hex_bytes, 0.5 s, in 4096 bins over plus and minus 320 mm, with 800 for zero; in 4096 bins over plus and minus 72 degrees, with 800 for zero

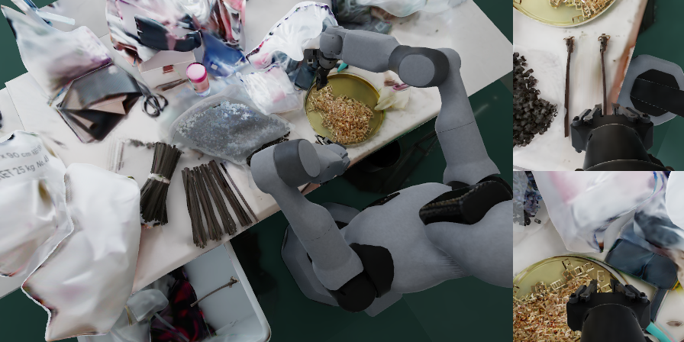R 263 1176 657, 1 100 0, -3 0 100, 29. L 223 1162 239, 0 100 -1, 78 0 -63, 22. Camera 1218, 0 97 23, 100 0 0

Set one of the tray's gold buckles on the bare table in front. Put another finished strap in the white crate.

800800800800800800B1488F8138508087FD7E8C01
